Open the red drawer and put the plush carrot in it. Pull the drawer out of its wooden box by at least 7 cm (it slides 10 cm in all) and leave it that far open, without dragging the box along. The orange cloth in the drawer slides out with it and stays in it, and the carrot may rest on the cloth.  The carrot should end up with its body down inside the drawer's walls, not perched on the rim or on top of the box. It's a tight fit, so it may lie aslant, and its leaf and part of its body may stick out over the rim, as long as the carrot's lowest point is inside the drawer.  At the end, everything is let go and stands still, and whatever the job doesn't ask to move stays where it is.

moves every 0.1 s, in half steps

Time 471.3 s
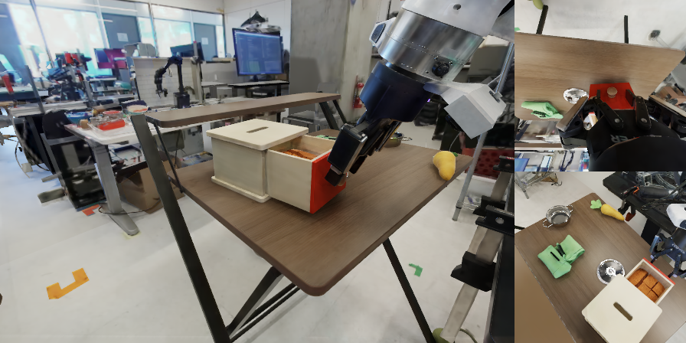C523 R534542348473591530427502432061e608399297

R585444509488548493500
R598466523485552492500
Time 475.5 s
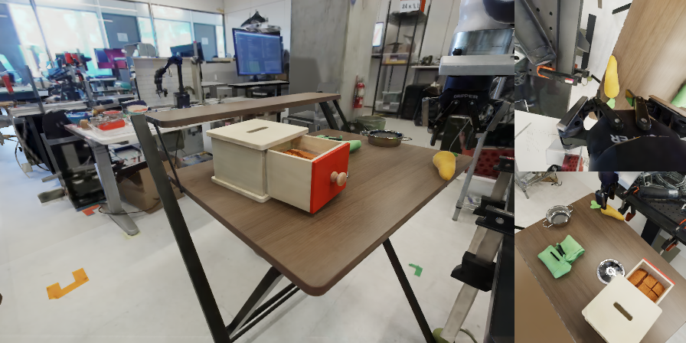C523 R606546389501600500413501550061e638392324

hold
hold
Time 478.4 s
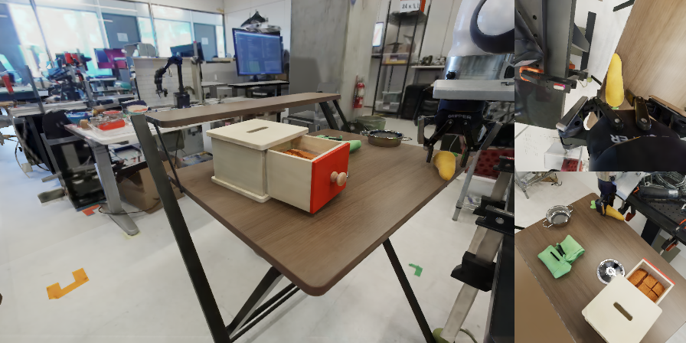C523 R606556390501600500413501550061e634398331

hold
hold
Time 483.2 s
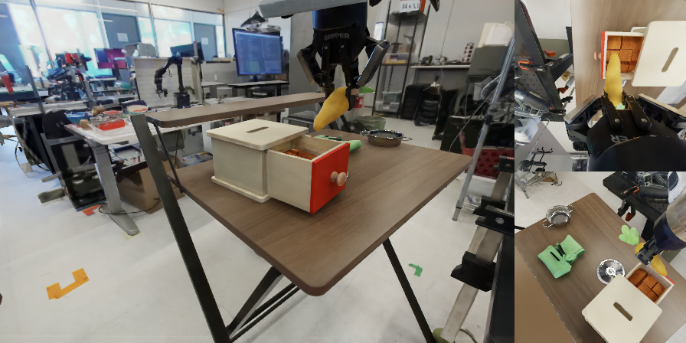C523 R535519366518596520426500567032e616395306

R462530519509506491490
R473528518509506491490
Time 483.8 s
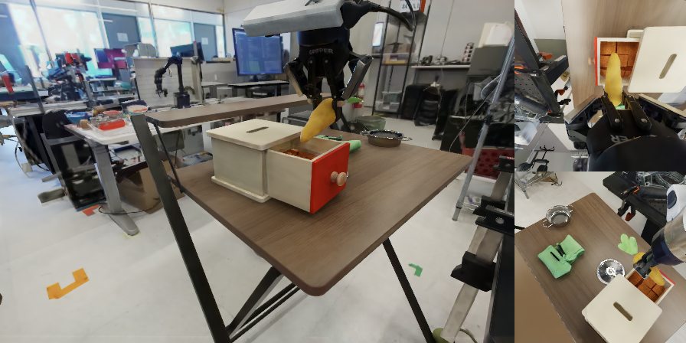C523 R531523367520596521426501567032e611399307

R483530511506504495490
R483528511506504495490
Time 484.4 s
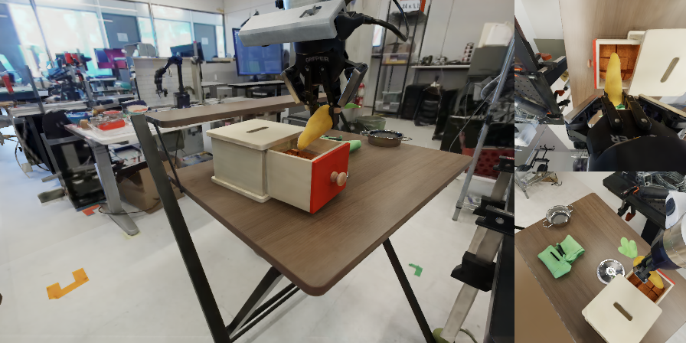C523 R530525367520596521426501567032e609401307

R490512512507504496490
R491512513507504496490
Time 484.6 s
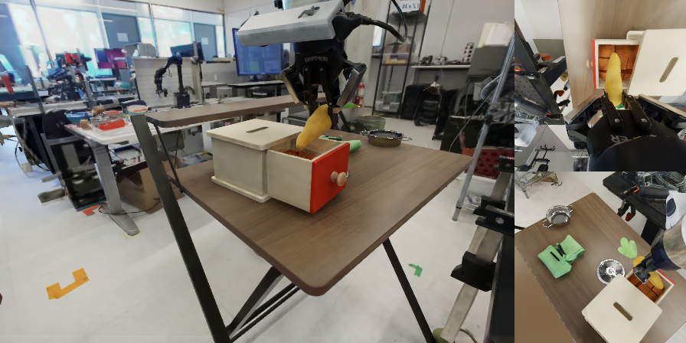C523 R529526367520596521427500568032e609401307

R493512512505504497490
R495510509
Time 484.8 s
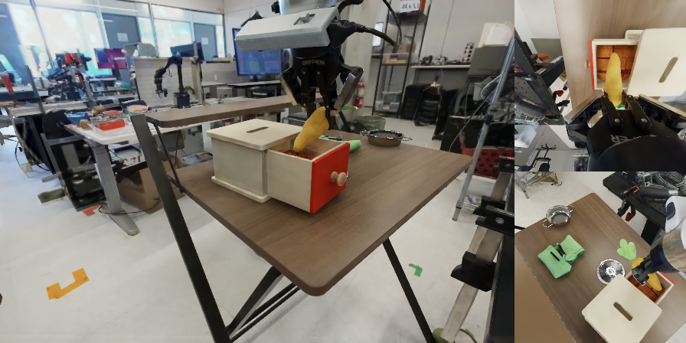C523 R529527368521595522427500569032e608402307

R498504505
hold
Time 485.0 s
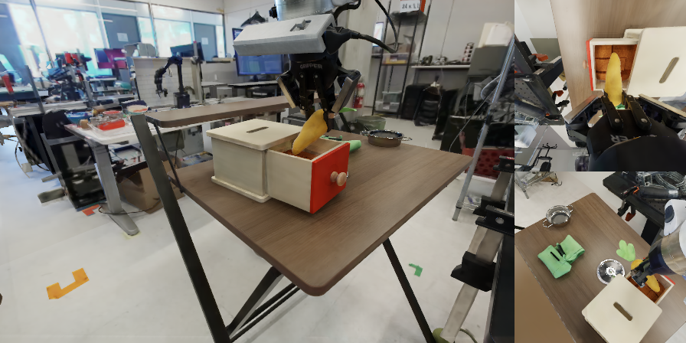C523 R528528368522595523428500569032e607403307

R503496501
R504494498
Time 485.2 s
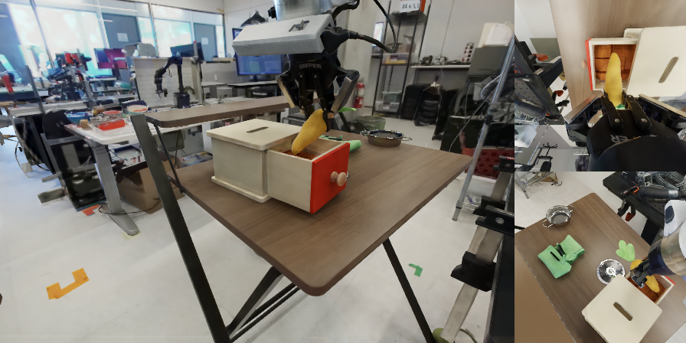C523 R528527368522595523428500569032e607404308

R504496498
R504496498
R504496498
R504496498
R504496498
R504496498
R500506496499498498490
R497516490
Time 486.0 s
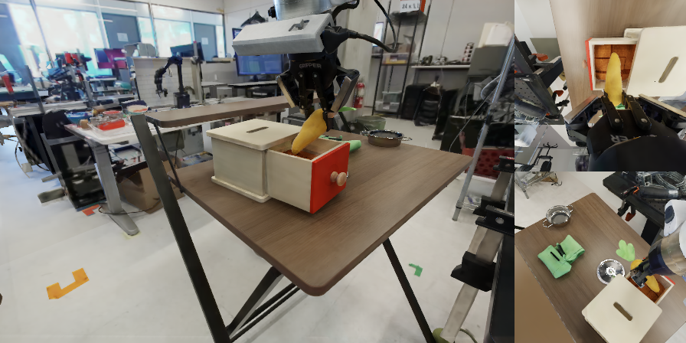C523 R528527368522595523428500569032e607403307

R496516491
R494524492
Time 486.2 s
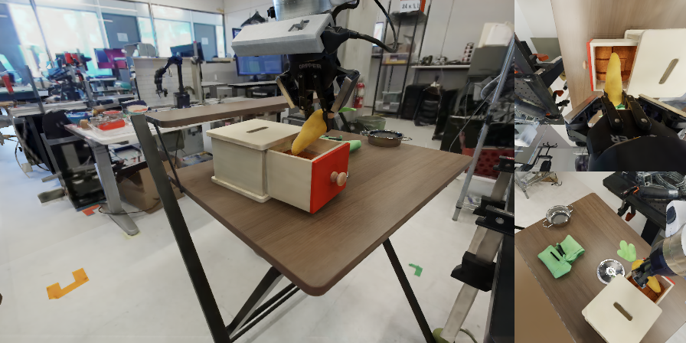C523 R528528367522595523427500569032e607404307

R495530494
R493534495
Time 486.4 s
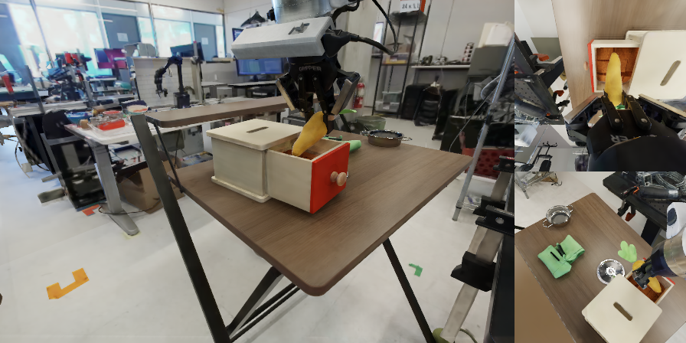C523 R528529367523595523427501568032e606404307

R492530497
R487528497
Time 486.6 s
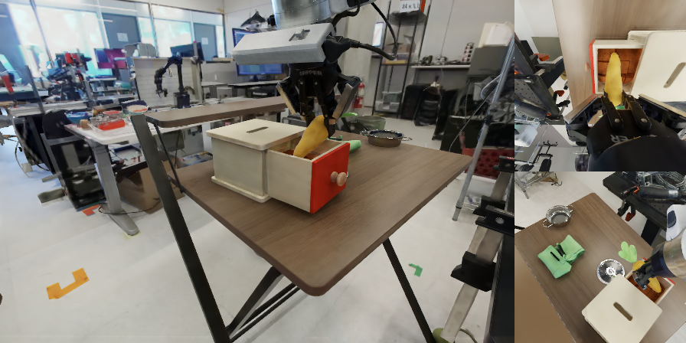C523 R529530366524595523427502568032e606405307

R486528498
R484530499
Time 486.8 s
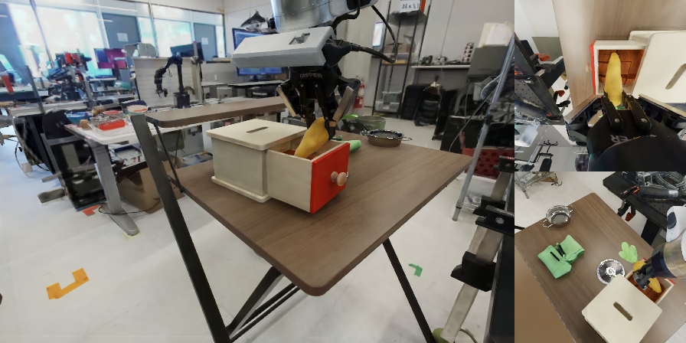C523 R529531366524594523427502568032e605405307

R482530500
R481526503
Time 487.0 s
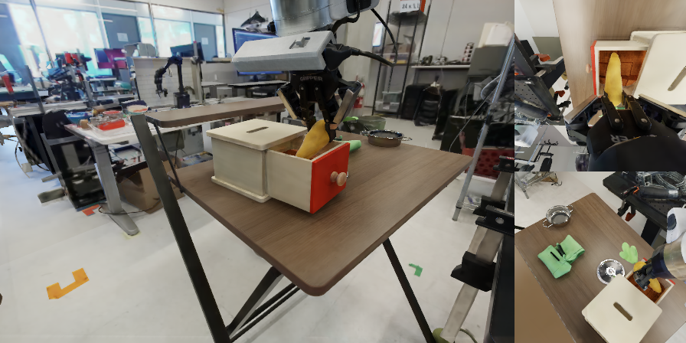C523 R529532365524594523427502569032e605405307

R479522504
R480518505
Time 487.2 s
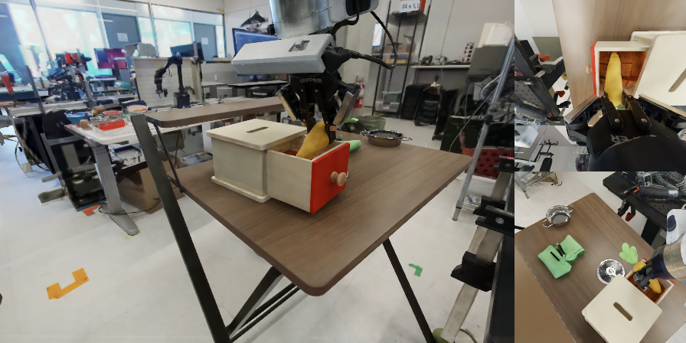C523 R529533365524594523427502569032e605406307

R480516505
R484514504
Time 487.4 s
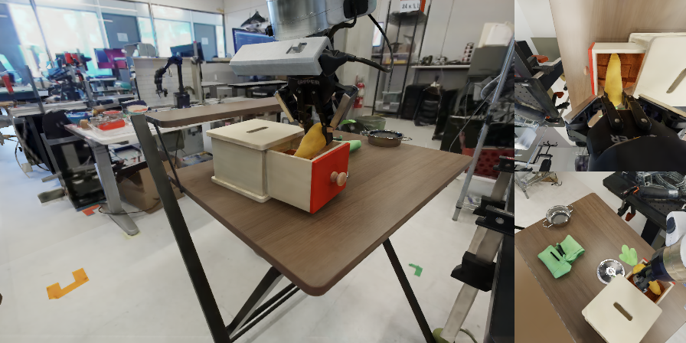C523 R527533366523595523427501568032e604406307

R490510503
R496506502
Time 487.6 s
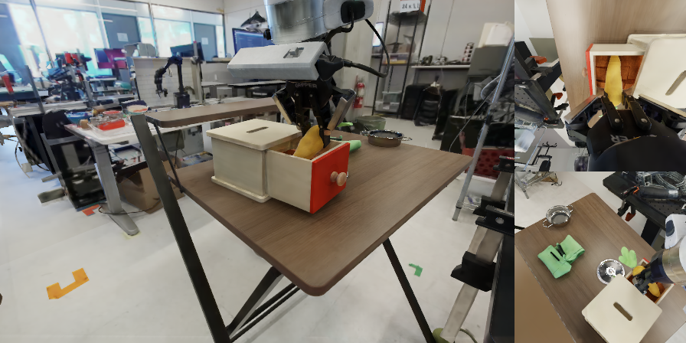C523 R527534366523595523427501568032e603407307

hold
hold
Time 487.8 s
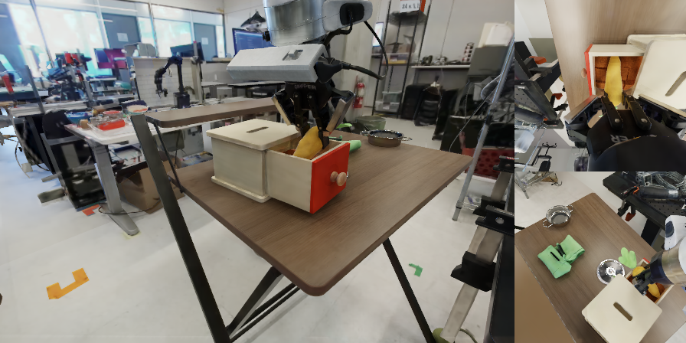C523 R526535366523595523427501568032e603407308

hold
hold
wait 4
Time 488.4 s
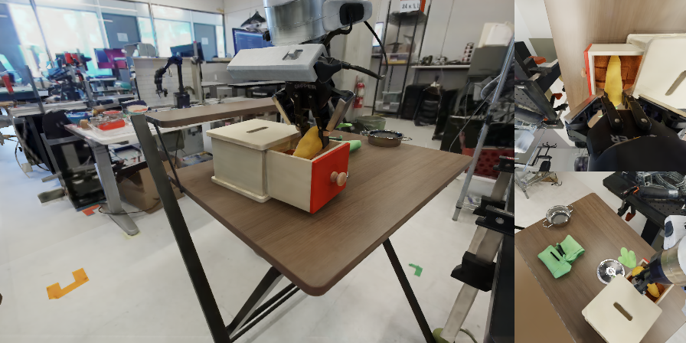C523 R526535366523595523427501569032e603407308

hold
R501498497
R500498496
R500498496499500498514
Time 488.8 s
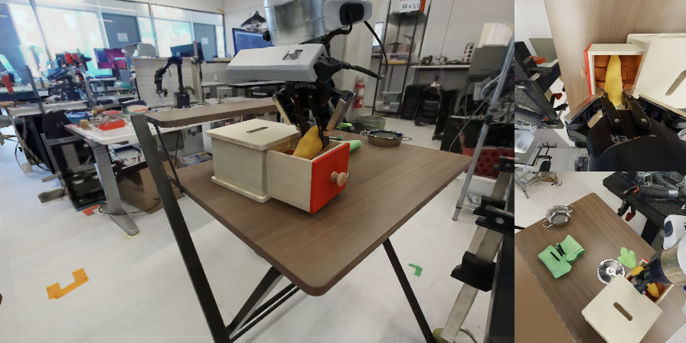C523 R526535366523595523427501569032e603407308

R500498496499500498511
R501498497499500498511
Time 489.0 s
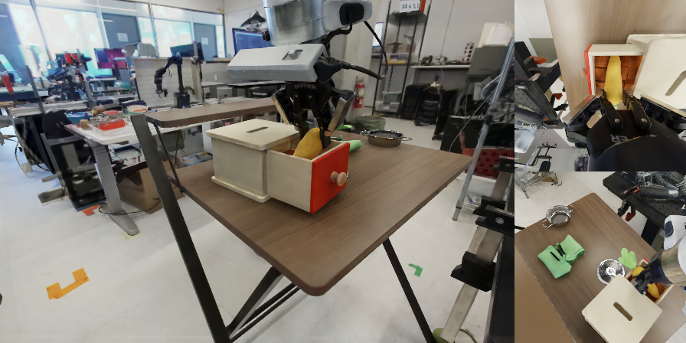C523 R526535366522595523427501568040e603407308

R501498497499500498505
hold
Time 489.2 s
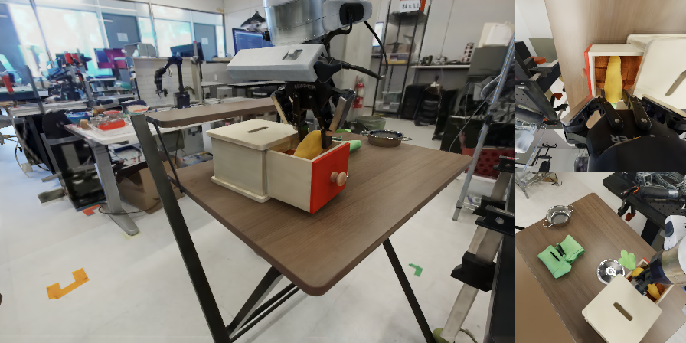C523 R526535366522595523427501568043e603407308

hold
hold
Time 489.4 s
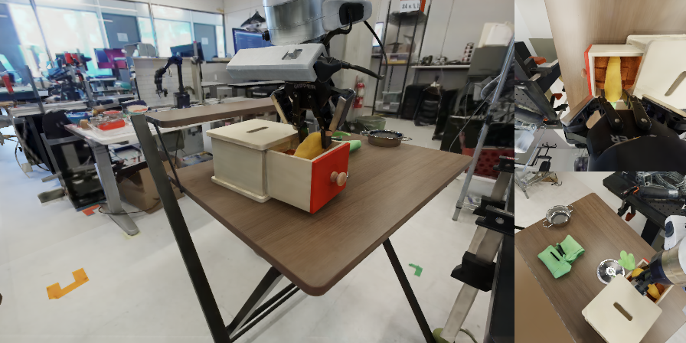C523 R526535366522595523427501568043e603407308

hold
hold
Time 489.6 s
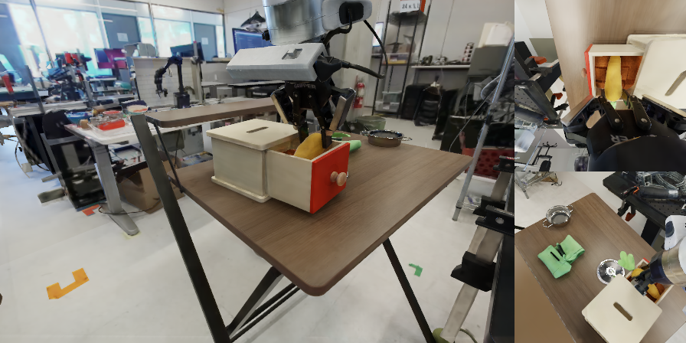C523 R526534366523595523427501568043e603407308

hold
hold
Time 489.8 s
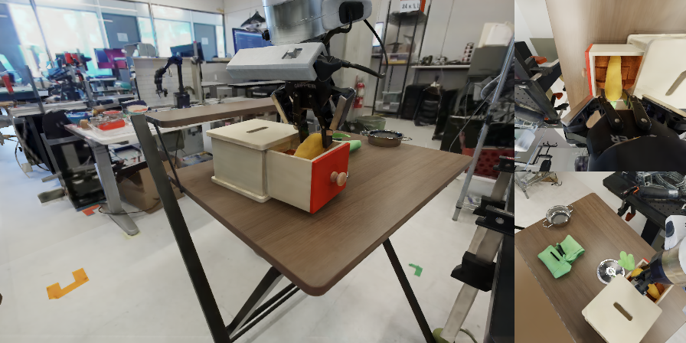C523 R526534366523595523427501569043e603407308

R500482500
R500464500
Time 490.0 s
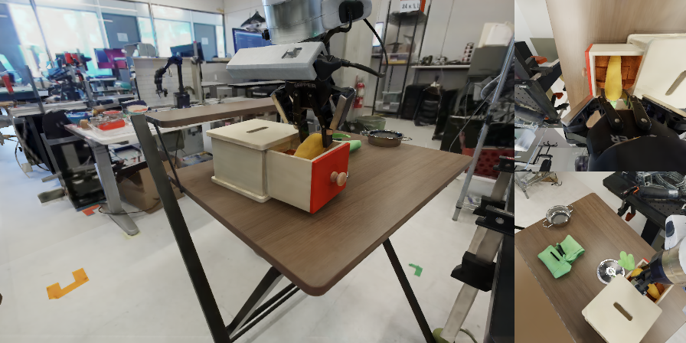C523 R526534366523594523427501569043e603407308

R502434499497500504507
R503410496496498504507
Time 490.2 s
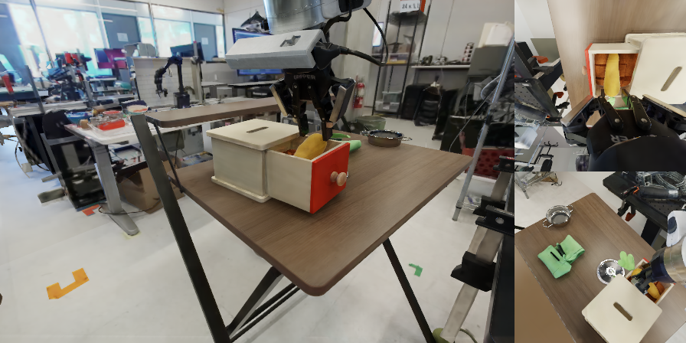C523 R526530366523595523428501569047e605406307

R507388492487498511529
R513378487483498515523
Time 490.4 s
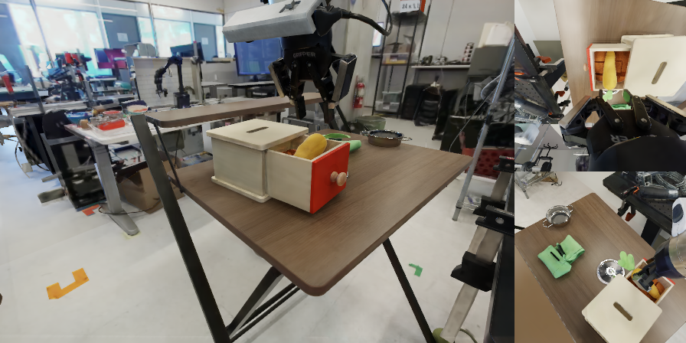C523 R525521366521596520428501569056e608402307

R520388486480498519537
R526404485482496518528
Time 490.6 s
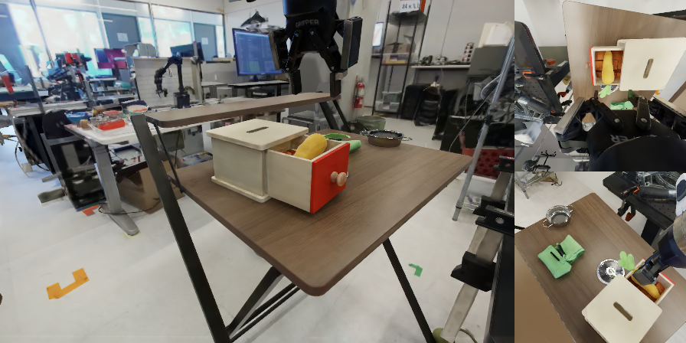C523 R525512366516597516428500569075e613398307

R524442486488496512518
R522476487492496506509
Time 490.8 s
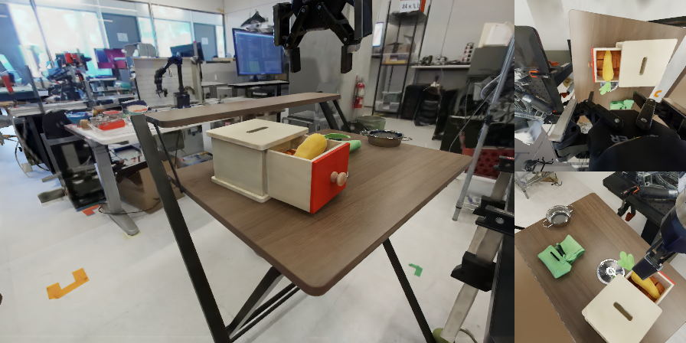C523 R526506366512598513428500569089e617394306

R516500488
R513512489
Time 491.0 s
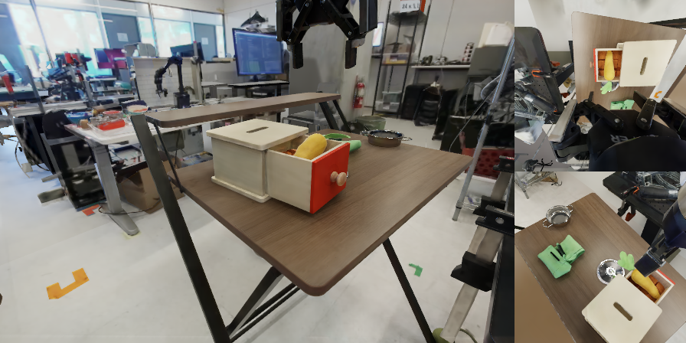C523 R527506365512599512428500569089e618393306

R508512494
R507510496
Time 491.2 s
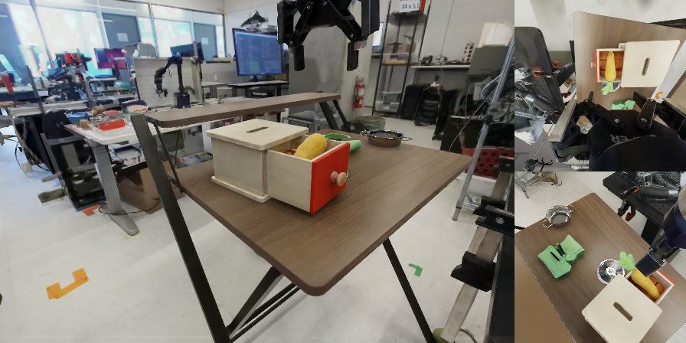C523 R528506364513599512427501569089e618393306

R504506500
hold
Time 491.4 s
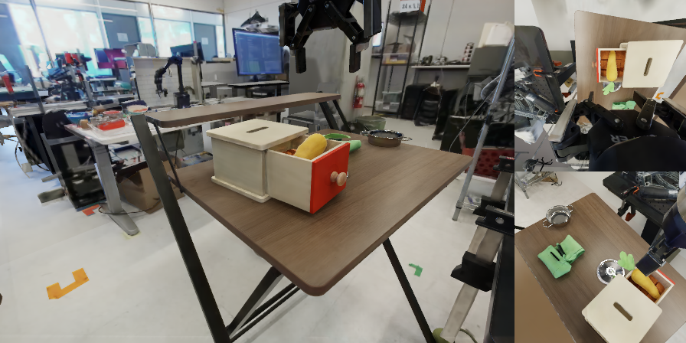C523 R528507364513599511427502568089e618393306

hold
R496498502
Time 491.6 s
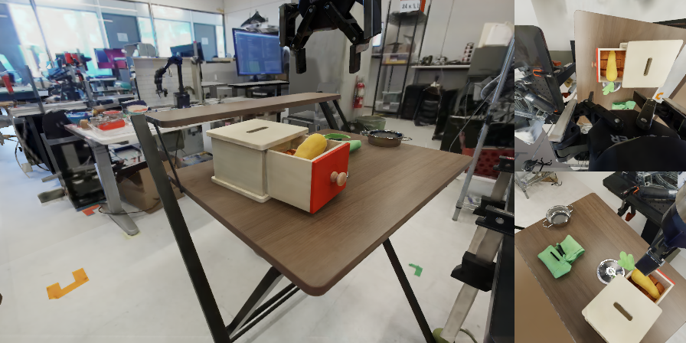C523 R528507364512599511427501568089e618393306

hold
hold
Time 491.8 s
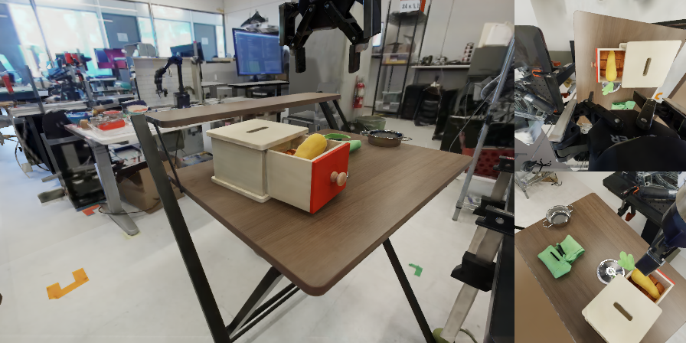C523 R528507364512599511427501568089e619393306

hold
hold
